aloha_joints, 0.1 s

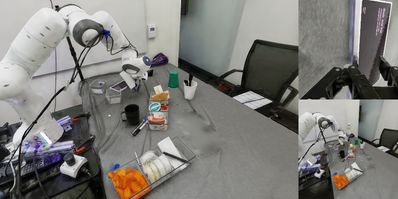R joints -5 51 27 -102 36 137 -39, 540 340 41, -26 65 -71, -27 66 70, 36. Camera 247 -725 626, 34 75 -57, 89 -45 -6
[-0.088, 0.883, 0.475, -1.777, 0.631, 2.389, -0.676, 0.42]

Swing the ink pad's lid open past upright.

[-0.134, 0.977, 0.487, -1.686, 0.635, 2.285, -0.741, 0.43]
